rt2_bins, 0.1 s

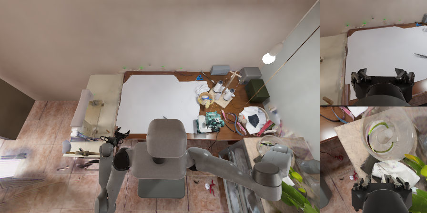R 15 -785 293, -5 -30 -95, -39 -87 29, 40. L 298 326 201, 79 -24 -57, -27 -96 2, 89. Camera -121 -28 1427, 47 3 -88, 2 -100 -2

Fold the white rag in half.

0 128 128 125 128 129 128 141 128 128 128 128 128 128 0
